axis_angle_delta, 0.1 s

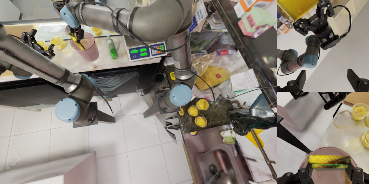R 472 290 194, -28 42 -86, 85 53 -1, 69. L 380 387 301, 34 -77 55, 61 62 49, 88. Camera -116 4 751, 29 -12 -95, -15 -99 8

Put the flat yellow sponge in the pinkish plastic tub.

right position: 0.0 0.0 -4.1; rotation: -0.70 0.53 0.48 0.2; gripper: 2.9
left position: 0.0 0.0 0.0; rotation: 0.13 -0.36 -0.92 0.1
